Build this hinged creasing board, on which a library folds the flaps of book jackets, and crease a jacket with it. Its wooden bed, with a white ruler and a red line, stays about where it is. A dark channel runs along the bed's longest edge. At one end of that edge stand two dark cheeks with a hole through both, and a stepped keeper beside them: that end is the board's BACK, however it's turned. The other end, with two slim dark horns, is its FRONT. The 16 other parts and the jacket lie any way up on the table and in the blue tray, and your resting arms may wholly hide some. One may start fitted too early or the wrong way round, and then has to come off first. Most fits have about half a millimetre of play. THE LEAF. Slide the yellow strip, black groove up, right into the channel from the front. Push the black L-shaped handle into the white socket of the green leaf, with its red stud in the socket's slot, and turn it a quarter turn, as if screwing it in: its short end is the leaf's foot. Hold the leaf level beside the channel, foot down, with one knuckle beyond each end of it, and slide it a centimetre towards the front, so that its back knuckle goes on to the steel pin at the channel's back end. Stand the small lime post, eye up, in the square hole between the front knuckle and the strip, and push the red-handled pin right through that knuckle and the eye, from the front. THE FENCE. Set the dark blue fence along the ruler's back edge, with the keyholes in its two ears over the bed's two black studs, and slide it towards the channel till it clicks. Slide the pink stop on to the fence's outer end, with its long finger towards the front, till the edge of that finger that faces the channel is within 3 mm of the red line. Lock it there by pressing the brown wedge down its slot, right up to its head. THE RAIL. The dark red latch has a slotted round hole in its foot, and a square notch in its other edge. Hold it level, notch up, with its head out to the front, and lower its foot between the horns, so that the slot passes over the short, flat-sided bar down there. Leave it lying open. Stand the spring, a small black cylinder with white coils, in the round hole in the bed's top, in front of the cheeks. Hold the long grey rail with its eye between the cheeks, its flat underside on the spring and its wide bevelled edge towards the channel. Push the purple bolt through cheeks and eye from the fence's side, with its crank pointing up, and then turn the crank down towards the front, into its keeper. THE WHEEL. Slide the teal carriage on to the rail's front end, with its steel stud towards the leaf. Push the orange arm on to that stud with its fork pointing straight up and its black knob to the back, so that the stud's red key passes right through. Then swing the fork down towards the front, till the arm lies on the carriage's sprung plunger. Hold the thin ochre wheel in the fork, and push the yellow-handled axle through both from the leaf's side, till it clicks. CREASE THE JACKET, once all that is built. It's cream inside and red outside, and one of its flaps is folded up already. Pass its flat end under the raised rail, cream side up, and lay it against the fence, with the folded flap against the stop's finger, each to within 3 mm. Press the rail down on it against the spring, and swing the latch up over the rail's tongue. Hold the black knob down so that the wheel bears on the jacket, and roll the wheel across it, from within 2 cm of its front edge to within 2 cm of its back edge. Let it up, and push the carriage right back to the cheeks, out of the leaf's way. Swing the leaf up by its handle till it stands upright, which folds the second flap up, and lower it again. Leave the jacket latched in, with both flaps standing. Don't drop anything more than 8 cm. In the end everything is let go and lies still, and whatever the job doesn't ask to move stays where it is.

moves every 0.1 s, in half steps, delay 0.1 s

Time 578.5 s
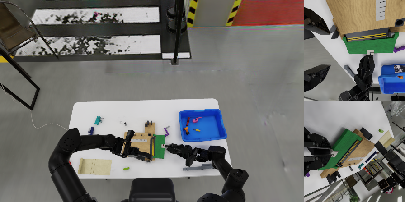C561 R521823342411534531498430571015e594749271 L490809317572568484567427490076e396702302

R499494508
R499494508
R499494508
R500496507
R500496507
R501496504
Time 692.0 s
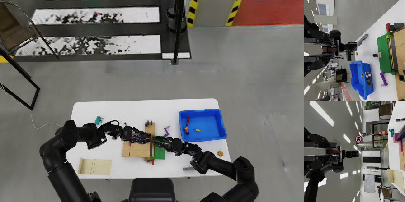C561 R495764336403483519481499402013e604732276 L490765337590542489514496599021e401677302

L467484503
L462480506
L460478507
L475486507
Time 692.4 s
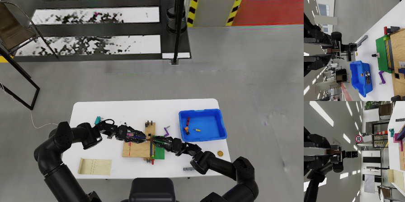C561 R495764336403483519481499402013e604732276 L483762338590542489514496599021e397675299

L492494503
hold
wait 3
R512500509498498491490 L499514498506496505500
R522500519498496481490 L494530499516492511500
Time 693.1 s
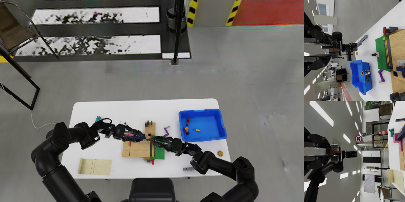C561 R495765336403484519481499402013e605730277 L481761339590543490513495599021e396674298

R513510540498494464490 L488560491527484522500
R491524552497492450490 L483580490536476531500
R455536557499490446490 L481588485537476532500
R426550558499490446490 L482588483538476534500
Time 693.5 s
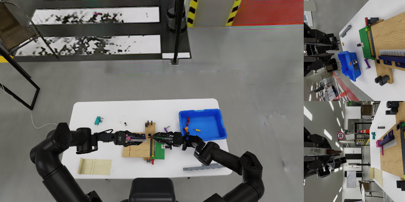C561 R496770344402513514486500401013e606721281 L478774339581557515501474596021e399670298

R405560550496490448490 L484592482538474534500
R403560551497490450490 L487590477535476533500e547530539
R398560545497490457490 L491594472535478533500e554564552
R395560540498492461490e374502575 L495594474537476532500
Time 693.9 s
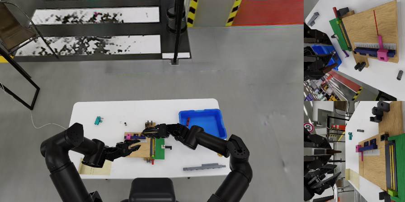C561 R478784355413548507492501400013e591716297 L473792340558565549492445583021e409673303

R395566530499494468490e368514560 L497596470534476532500
R389560526498496474490 L499598468533478530500
R415564517498498481490 L503578475524486522500e531642514
R441558512499498488490 L506558478515490516500e499612496
